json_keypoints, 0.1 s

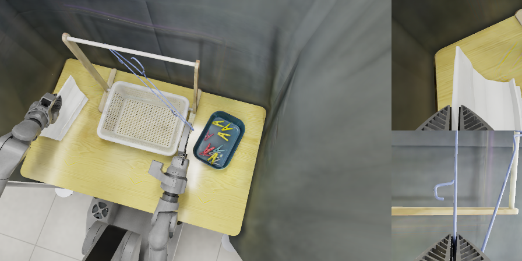R 516 -201 293, 99 4 13, -13 0 99, 3. L 514 403 113, 63 28 -72, -10 -89 -44, 9. Camera 299 -293 1247, 21 6 -97, 29 -96 0
{"right": {"points": [396.8, -205.7, 277.6, 517.2, -200.6, 282.0, 514.1, -200.6, 305.0]}, "left": {"points": [437.5, 369.1, 199.5, 512.1, 390.1, 106.8, 514.9, 415.8, 119.4]}}

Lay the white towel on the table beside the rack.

{"right": {"points": [396.8, -205.6, 277.6, 517.0, -200.6, 283.6, 514.4, -200.6, 303.4]}, "left": {"points": [445.4, 376.3, 179.3, 520.2, 399.8, 87.8, 522.0, 419.5, 96.9]}}
